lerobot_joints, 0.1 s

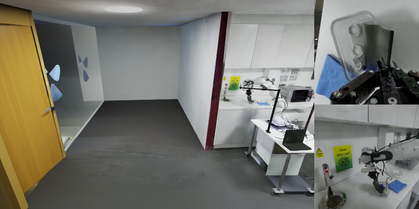R joints 45 36 -40 -79 17 89 70, 589 160 104, -32 -15 -94, 85 40 -35, 5. Camera -2469 1889 1141, 93 0 -36, 0 -100 0
{"j1.pos": 45.3, "j2.pos": 36.4, "j3.pos": -39.9, "j4.pos": -79.2, "j5.pos": 17.2, "j6.pos": 88.5, "j7.pos": 69.5, "grip.pos": 5}

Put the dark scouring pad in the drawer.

{"j1.pos": 45.0, "j2.pos": 36.7, "j3.pos": -39.9, "j4.pos": -78.8, "j5.pos": 17.1, "j6.pos": 87.9, "j7.pos": 69.6, "grip.pos": 0}
